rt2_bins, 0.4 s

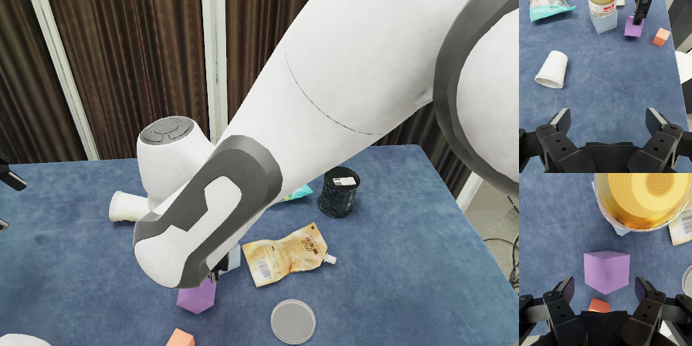R 336 88 98, -1 -1 -100, -7 -100 1, 70. L 398 384 222, 4 -50 -86, -100 -8 0, 85. Camera -57 -3 722, 73 -5 -68, -4 -100 3

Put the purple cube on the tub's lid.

0 130 132 108 128 128 128 44 128 128 128 128 128 128 0
